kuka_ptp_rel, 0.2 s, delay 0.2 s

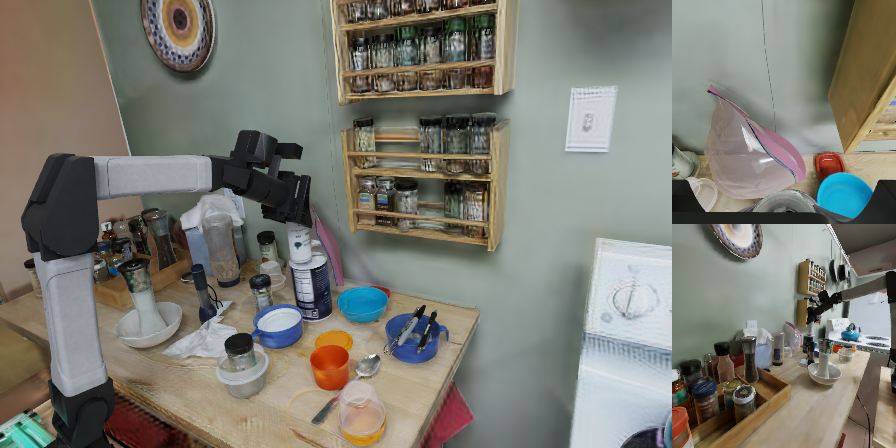R joints -7 100 88 -19 -5 -3, 502 -47 229, 86 -1 -51, -1 -100 0, 46. Camera -158 -602 548, 77 53 -36, 54 -84 -9

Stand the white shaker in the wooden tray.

PTP_REL {A1 3.57, A2 -2.94, A3 -3.09, A4 -0.48, A5 2.53, A6 1.57}
GRIP(38.7)
